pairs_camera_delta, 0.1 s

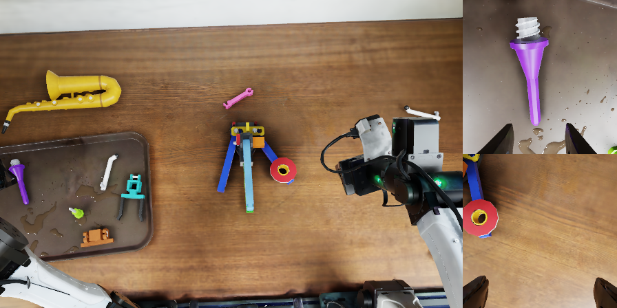R 250 21 761, -16 -13 98, 95 -29 12, 73. L -500 63 842, 11 17 98, 93 -36 -5, 35. Camera 890, 0 -36 -93

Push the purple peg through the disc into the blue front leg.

R: position x=+0 y=+0 z=+0 grip=-1 | L: position x=-7 y=+2 z=+9 rotation rx=-1.0 ry=+0.2 rz=-2.1 grip=-1
